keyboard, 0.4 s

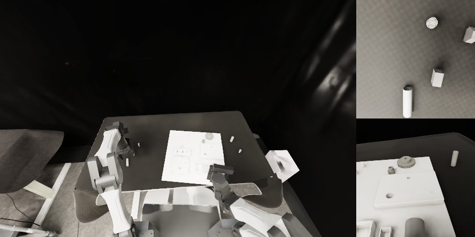R 203 812 355, 14 34 93, 98 5 -17, 55. L -330 803 439, -4 99 11, 95 0 30, 59. Camera 865, -1 72 70, 100 2 0

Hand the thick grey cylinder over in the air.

R> d1 f8 w2 x1 L> d39 r24 s15 i2 q3 j1 x3
